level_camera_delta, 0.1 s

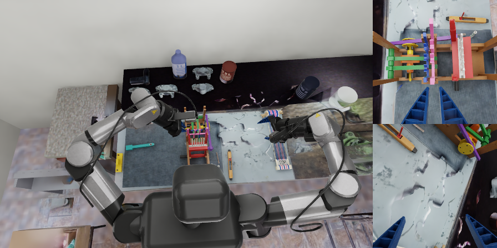R 368 977 375, -55 81 21, -46 -50 73, 84. L -28 898 354, 49 87 2, 6 -1 -100, 14. Camera 1133, -2 92 39, 100 2 0

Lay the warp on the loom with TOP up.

R534502514519475474501 L463513493503497491499
